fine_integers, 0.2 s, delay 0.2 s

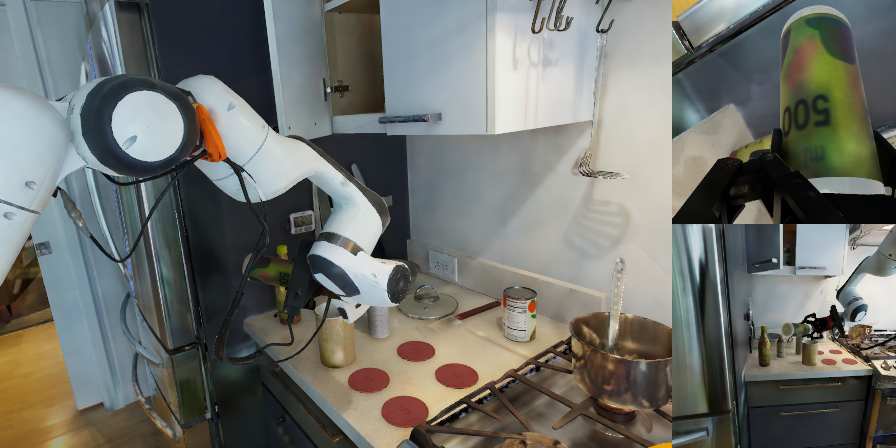R 666 120 209, 21 96 -19, 53 5 84, 63. Camera -1 -569 565, 75 62 -25, 62 -78 -9
66561,12009,20948,-8371,-21208,-18548,6326

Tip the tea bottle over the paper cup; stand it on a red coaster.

66775,12249,19441,-8209,-24739,-16521,2309
